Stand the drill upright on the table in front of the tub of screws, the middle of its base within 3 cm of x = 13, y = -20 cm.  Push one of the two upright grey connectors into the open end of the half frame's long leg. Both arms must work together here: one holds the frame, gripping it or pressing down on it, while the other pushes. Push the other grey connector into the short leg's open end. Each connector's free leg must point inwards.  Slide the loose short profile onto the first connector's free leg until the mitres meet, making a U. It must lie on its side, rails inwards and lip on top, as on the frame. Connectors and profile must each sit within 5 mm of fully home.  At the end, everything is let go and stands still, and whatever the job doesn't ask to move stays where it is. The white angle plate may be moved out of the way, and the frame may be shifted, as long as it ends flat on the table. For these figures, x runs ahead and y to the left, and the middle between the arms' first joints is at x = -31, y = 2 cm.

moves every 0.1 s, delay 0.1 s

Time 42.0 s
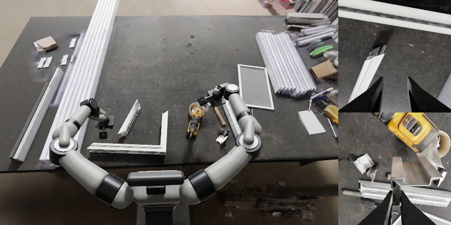C558 R558733398500600501465499594010e568663309 L407757372499600500401499489031e401665306

R478496497500502499492
R473500495499504499492
R466499495
R475497498501501500492
R477498499
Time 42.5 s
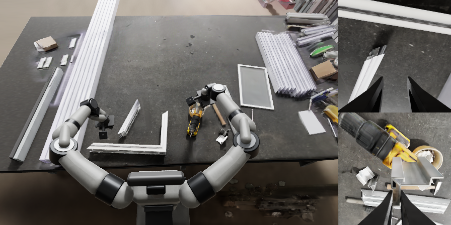C558 R545732396500600500467500594010e565660310 L407757372499600500401499489031e401665306

R473500498501504500492
R467500498501504500492
R473499498
R477500499
R474502499501503500492
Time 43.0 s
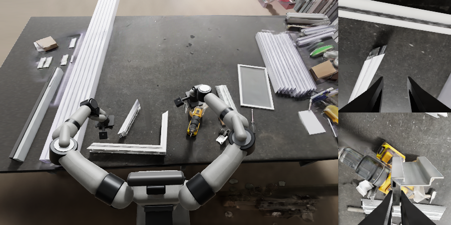C558 R530732394500600500470500595010e561658312 L407757372499600500401499489031e401665306

R466503498501503500492
R474502498
R477505500501502500492
R474509501501504500492
R468512500500503499492
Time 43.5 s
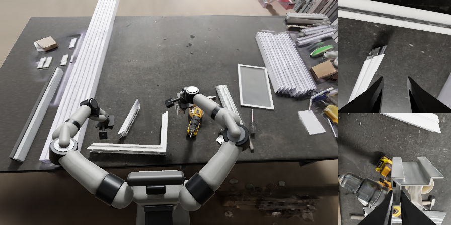C558 R516735394500600501475499597010e556658316 L407757372499600500401499489031e401665306

R476509498
R477513499
R476516502501503501492
R469521500501503501492
R478515500
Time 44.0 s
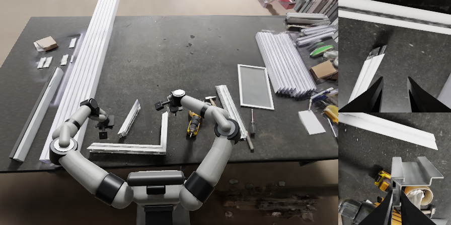C558 R504742392501600500477500597010e550660322 L407757372499600500401499489031e401665306

R480514501500502500492
R476516502501503500492
R470522501500502500492
R479516500
R481515502500502501492e492514513
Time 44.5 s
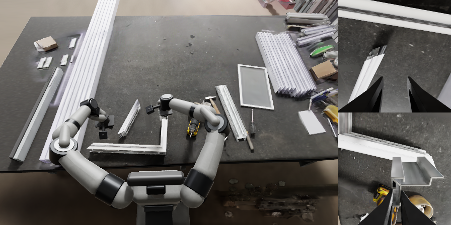C558 R489752391501600499477501597010e542666330 L407757372499600500401499489031e401665306

R479518504501504501492
R473524502501504500492
R480518499
R481515501
R480518504501503500492
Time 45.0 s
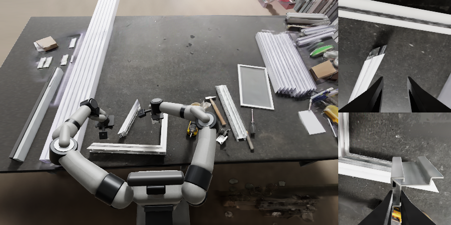C558 R479760391501600500482500598010e534673337 L407757372499600500401499489031e401665306

R475524502500504500492
R480519498
R482518500
R481522504502503500492
R478527504501504500492
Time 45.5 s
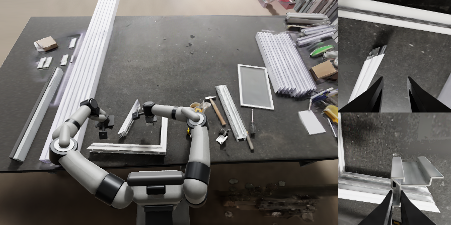C558 R469769391500600500486501599010e527680341 L407757372499600500401499489031e401665306

R482520498
R490520500
R498523505
R500527503
R498523500
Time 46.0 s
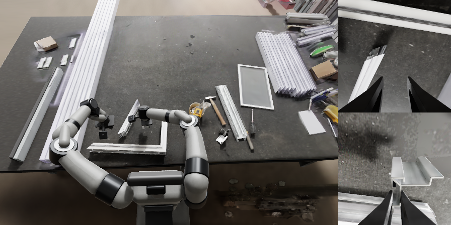C558 R462780391500600499488501599010e520690343 L407757372499600500401499489031e401665306

R497517501
R501515502
R503513502
R504511501
R503510502
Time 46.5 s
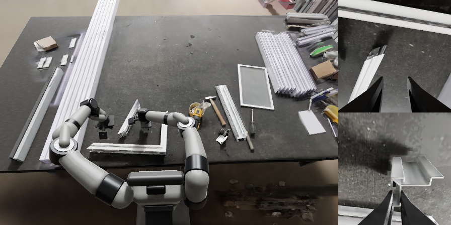C558 R460787391499600499489501599010e518695344 L407757372499600500401499489031e401665306

R503510503
R504510502
R504509501
R503506502
R503503503
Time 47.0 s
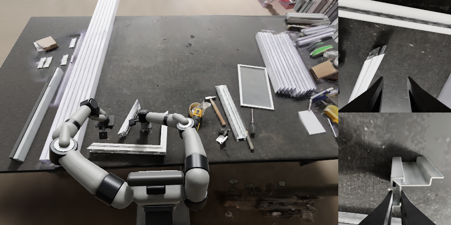C558 R460791391499600499489501599010e517697344 L407757372499600500401499489031e401665306

R503503502
R504503502
R504503502
R503503502
R503503502
R503502502
R503502502
R503502502
R503502501
R503502501
R503502501
R503502501
R503502501
R502502501
R502502500
R502502501
R502502500
R502502500
R503502501
R502502500
R502502500
R502502500
R502502500501500500520
R502502500501500500520
R502502499500501499515
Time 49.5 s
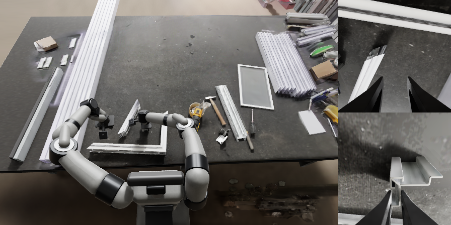C558 R460791391499600501488499599019e517698344 L407757372499600500401499489031e401665306

hold
R498497499
R498497500
hold
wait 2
R500485499
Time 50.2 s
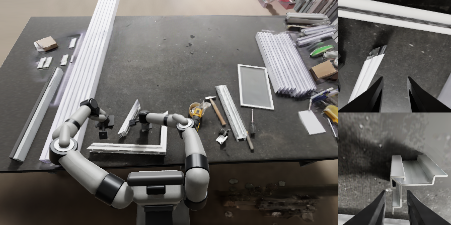C558 R461792391500600501489499599027e517697344 L407757372499600500401499489031e401665306

R501470499
R501468502
R510469504500500501500
R519470502500499500500
R521470504
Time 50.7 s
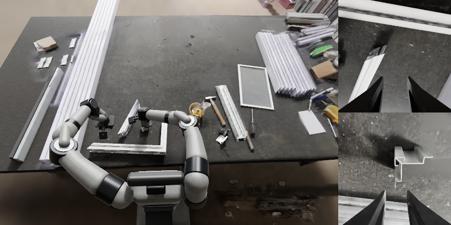C558 R463780391501600501487500599027e521689343 L407757372499600500401499489031e401665306

R524474504501498501500
R527478501499496501500
R534479502500497500500
R523486503
R523487500500499500500 L512503506
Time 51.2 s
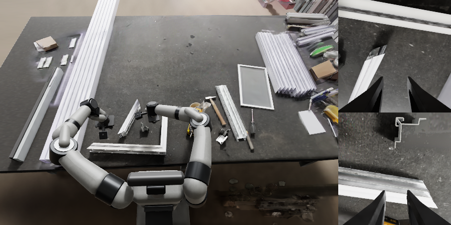C558 R476767393501600503484497599027e533678339 L407757372499600500401499489031e401665307

R525483498499497501500 L524505512
R532477500499497500500 L532506515
R524484504 L520505510
R522484502501499500500 L518504510
R522481498500496500500 L523505514
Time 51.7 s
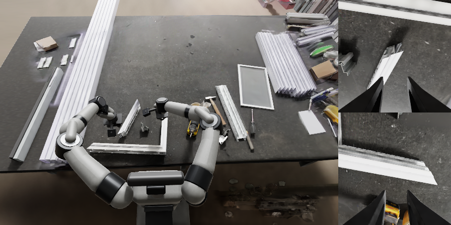C558 R486760393500600501480499598027e540671334 L418758376500600499401500490031e405665311

R530475500500496500500 L529506517
R523482505 L522504511
R523483502501499499500 L519504510
R522481497499496500500 L523505514
R528474499500496500500 L530506517
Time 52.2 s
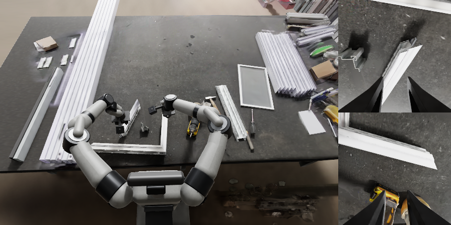C558 R496751392499600500474500597027e547665328 L428761383500600499401500489031e409667317

R522481504 L524504510
R522483502501499499500 L519507509
R524481498499496500500 L521511513
R531476499500497500500 L528514515
R522483501 L522509508
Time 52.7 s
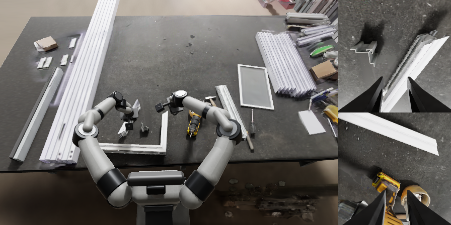C558 R508739392499600500468500595027e554660320 L442765390500600500401500489031e415672325

R523488499501498500500 L515515507
R528488496500496500500 L513522509
R538485496500497500500 L517529509
R526489498 L515519504
R525495496500498499500 L511519505
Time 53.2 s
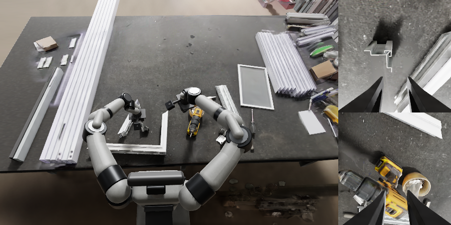C558 R520733392499600501465499594027e560658313 L450774393501600499401501490031e420678331

R531497493499497499500 L509525508
R540496492500498500500 L510531509
R528497496 L511523501
R527498496500498500500 L507508501
R530500493500496500500 L501499503
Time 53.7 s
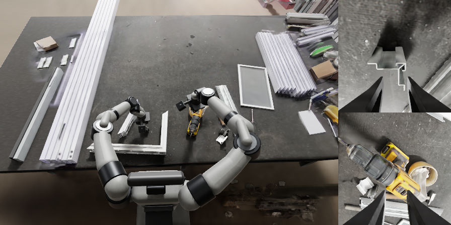C558 R534732390500600501459499591027e566658306 L454785394500600498401500490031e424686335

R539501491500497500500 L499498504
R530501494 L499498503
R527503494499499500500 L499499503
R530507493499497500500 L500499503
R538509492499497500500 L500499502
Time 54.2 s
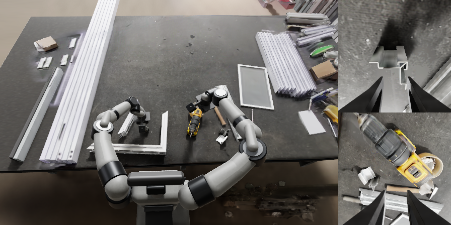C558 R546731388500600502455498589027e569659301 L454785395500600499401500490031e424686335

R529506494
R525510495499499500500
R528513496500496500500
R535517496500497501500e511512499
R525510498e509509498
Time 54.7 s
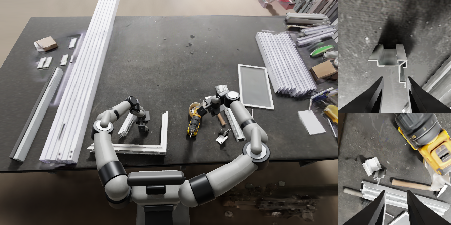C558 R561736385501600500450501587027e572661300 L454785395500600499401500489031e424686335

R522514499500499501500
R524517501501496501500
R529523501501496501500
R519517499
R516516500500498501500
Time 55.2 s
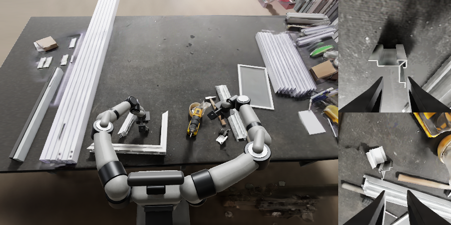C558 R575745385501600499448501585027e575666301 L454785395500600499401500489031e424686335

R520519503501497501500
R527526501501497500500
R515521498
R510520501500497502500
R514522504501496502500
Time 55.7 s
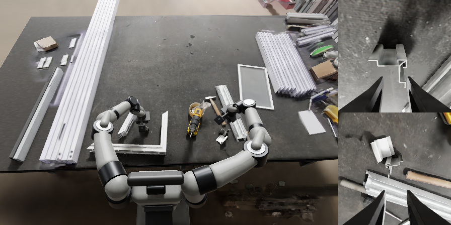C558 R586754384501600499445502583027e577671305 L454784395500600499401500489031e424686335

R520530501500497501500
R512524497
R509523499500498501500
R511524503502496501500
R514530502501496501500
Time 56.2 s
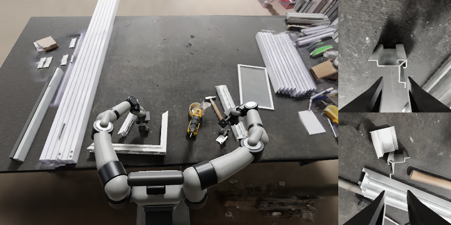C558 R594765387502600501440500580027e577678312 L454784395500600499401500489031e424686335

R509526496499497502500
R501521499499498502500
R499518502
R498516503501498502500
R499516499
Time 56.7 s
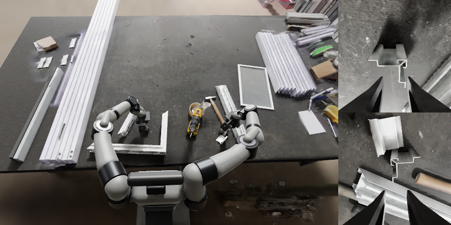C558 R598775386501600500438501578027e576685316 L454784395500600499401500489031e424686335

R500513499500498501500
R499509501
R497508501
R498508501
R499508501
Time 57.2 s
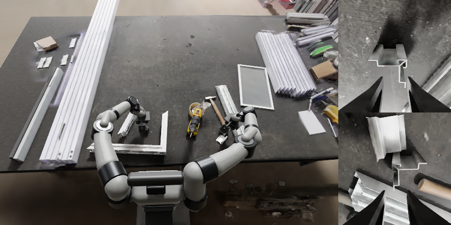C558 R598781386501600499436502577027e575688318 L454784395500600499401500489031e424686335

R499508500501499501500
R498506500
R498503501
R498501501
R498500502
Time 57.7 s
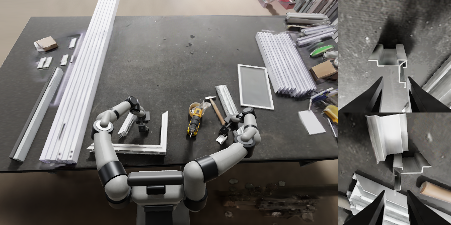C558 R598783385501600499436502577027e575689319 L454784395500600499401500489031e424686335

R498500501
R498500501
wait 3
L497499501
L495498502
L494497503
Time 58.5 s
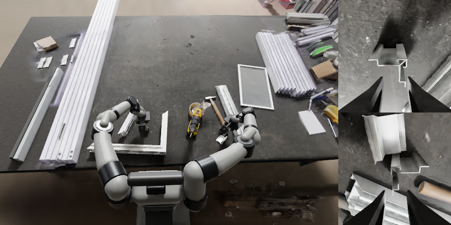C558 R598783386501600500436501577027e575689319 L454784396500600499401500489031e424686335

L493497503
L494497502500499500500
L496498501
L497499500
L498500499
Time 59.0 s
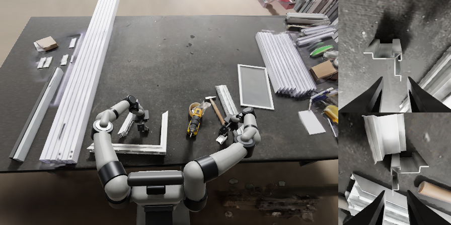C558 R598783386501600500436500577027e575690319 L452783397499600500401499489031e424686335

L498501499
L498501499
L498501499
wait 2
R501509501500499500500 L498510500
R501519501500498500500 L497519499
R499524499 L499523498
R496522499 L503522498
R498510501500500501473 L505512500500501499469
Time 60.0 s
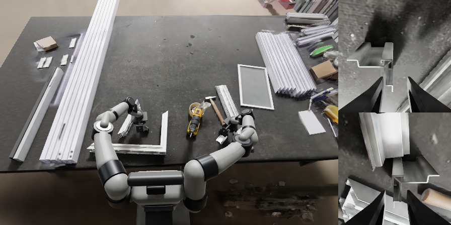C558 R598790385501600500434501575027e574693321 L449789397499600499401499488031e423689336

R500502502500500500473 L505504500500501499469
R501499502500500500488 L503500501500501499484
R500499502500500500492 L501500501500500500491
R499500501500500500492 L502499502501500500491
R500500500500500500492 L503500500500501500491
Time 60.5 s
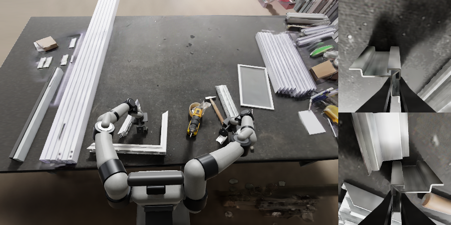C558 R598791386500600500434500576009e574695322 L449791397500600499401500488010e424691336

L502500499
L503500500
hold
hold
R500477500 L499477500
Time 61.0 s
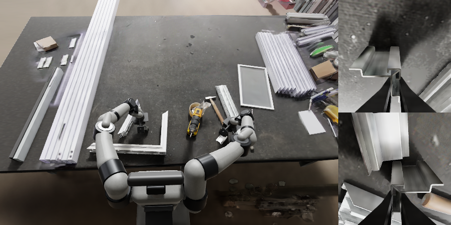C558 R598791386500600500434500576009e574694322 L450791397500600500401500488010e424689336

R500454500 L499454500
R496437503501497499492 L490443497
R493437503502495498492 L477447493
R485451500501493499492 L467471484500501502491
R484462499500493499492 L464489481500501503491
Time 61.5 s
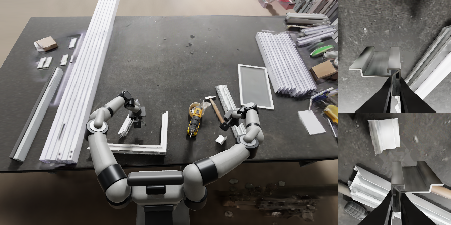C558 R593768387500600501430499571009e576682316 L445769395500600501401500489010e419677330

R485467498499493499492 L465499478499502502491
R491478498500495499492 L478498486
R489478499500495500492 L479497488
R484476497499494500492 L474498483500501501491
R480470499500493499492 L468500479499502501491
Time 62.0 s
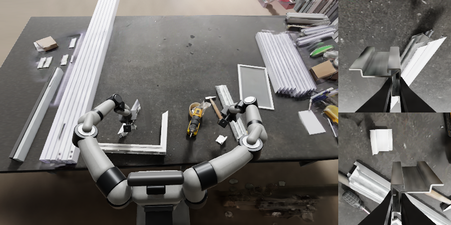C558 R586757386500600500423500564009e575675312 L433769387498600500400498491009e412673324

R487477501501495499492 L475499487
R486480499500495499492 L478499486499500501491
R481480496499494499492 L476500482499502501491
R474474498500492500492 L469500478
R483479501501495500492 L474499486
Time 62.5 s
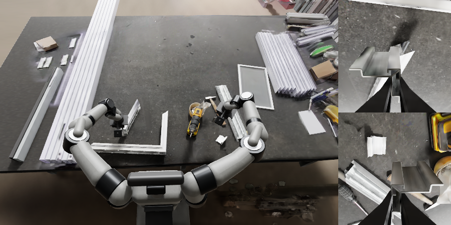C558 R576746386500600500417500555009e574670309 L420769379495600500400495494009e406670317

R483484499500495499492 L478499485500501501491
R476485497499494499492 L476500482
R468481499499492499492 L470500479499501500491
R479483503501495499492 L476500485
R479489502500495499492 L479499485499501501491
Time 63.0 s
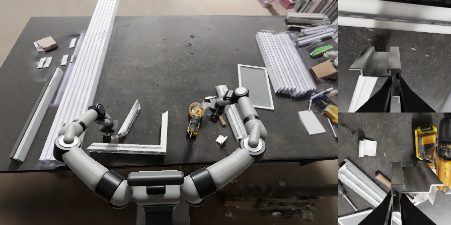C558 R564737386500600501411499546009e572666307 L406768372493600500400493495009e401668309

R473491501499494499492 L476500482
R466490503499492499492 L469500478499501501491
R475490504501494500492 L476500484
R478494504501495499492 L481500485499501500491
R473496506500495499492 L477500483
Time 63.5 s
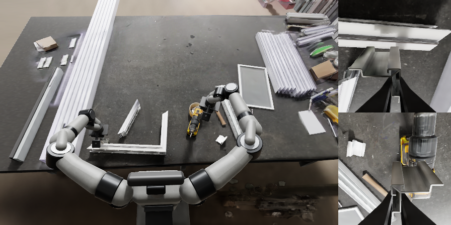C558 R551733386500600500407500536009e569664310 L394768365491600500400491497009e397668302

R464496508500493499492 L469499478499501500491
R473498504500494500492e496502508 L477500482
R476496505501495500492e497503508 L481500484499501500491
R474498507500495499492 L477500483500502500491
R467503506499493499492 L469500479500501501491
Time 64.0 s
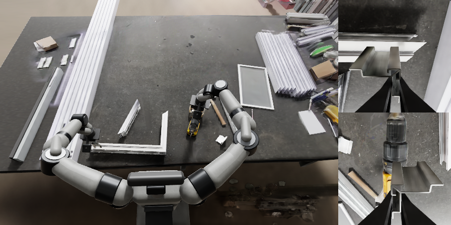C558 R538732389500600501404500527009e566664313 L383768357490600500400490500009e394667297

R473501505500495500492 L478501483
R475502505500496500492 L481500487500500500491
R472504506500495499492 L475499486500501501491
R463505507500492499492 L468500480500501501491
R476504504500494499492 L476500485
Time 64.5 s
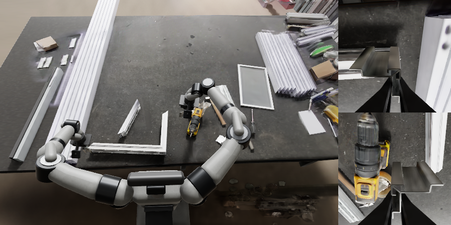C558 R522733391500600500401500516009e561665320 L370768349489599499401489503009e392667291

R479508503500495499492 L491500493
R477512503500495499492
R466515503500493500492 L502501500
R475510502500495501492 Le495504497
R477512502500495501492 L502501500e495504496
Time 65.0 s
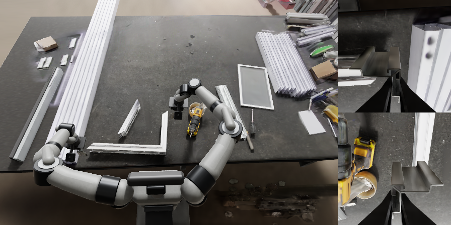C558 R509738392501600500400501505009e555668326 L365767347488599500401488502009e392667289

R475516502500494500492 L500502496
R467521500500493501492 L497503493
R476514500500496501492
R479513501500496501492
R474517502500494500492
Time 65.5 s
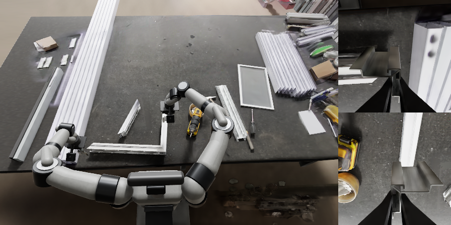C558 R497746392501600500400501494009e549674333 L366767347489599500401489502009e391668288

R467522500500493501492
R476515498500495501492
R479513500500496501492
R476517503501495501492
R468523500500493501492
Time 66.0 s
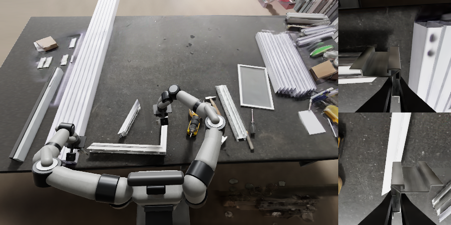C558 R485755392501600501401501485010e543679338 L366767347489599500401489502009e391668288

R478517497499494501492
R479515499499495501492
R478519503500494500492 Le496503497
R470525500500493501492 Le496503497
R476518494499494501492e487519507 L500502497
